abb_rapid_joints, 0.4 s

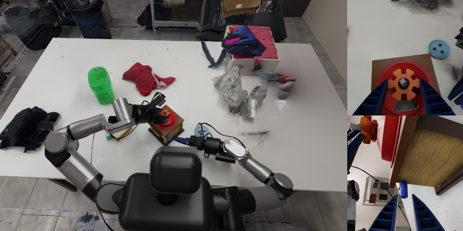R joints -25 -69 33 -120 34 -30 80, 340 -16 102, 24 96 -13, 19 -18 -96, 23. L joints -101 80 -71 -117 -85 -47 -111, 446 49 190, 49 -55 -68, -75 -67 1, 50. Camera -130 -32 1051, 55 3 -83, 5 -100 0
T_ROB_R: MoveAbsJ [-24.8,-68.7,32.9,-119.5,34.2,-30.2,79.9], vmax, fine, tool0;
T_ROB_R: g_MoveTo 22.9;
T_ROB_L: MoveAbsJ [-101.5,80.3,-70.9,-117.2,-85.2,-47.4,-110.5], vmax, fine, tool0;
T_ROB_L: g_MoveTo 49.6;

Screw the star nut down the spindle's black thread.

T_ROB_R: g_MoveTo 23.2;
T_ROB_L: MoveAbsJ [-97.6,80.0,-68.5,-111.2,-73.4,-47.2,-91.7], vmax, fine, tool0;
T_ROB_L: g_MoveTo 8.5;
